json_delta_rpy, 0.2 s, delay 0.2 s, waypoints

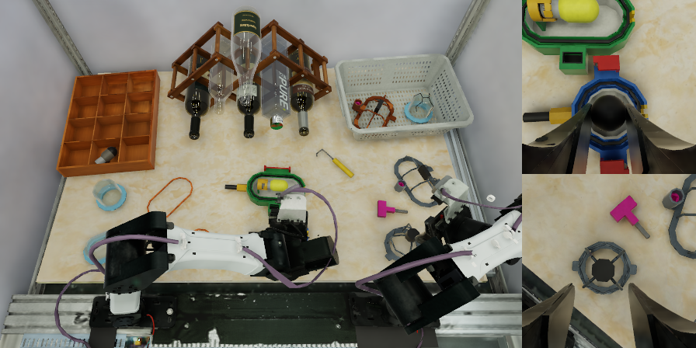R 150 -370 146, 58 49 -65, 64 -77 0, 50. L 190 -71 84, 86 -8 -51, -7 -100 4, 32. Camera -153 -37 957, 48 4 -87, 0 -100 -4

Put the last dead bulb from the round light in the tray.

{"right": {"position": {"x": 0.0, "y": 0.0, "z": 0.5}, "rotation": {"roll": 0.0, "pitch": 0.2, "yaw": 0.0}}, "left": {"position": {"x": -1.6, "y": 12.4, "z": 13.0}, "rotation": {"roll": 2.6, "pitch": -0.9, "yaw": -0.1}, "grip": 0.00}}
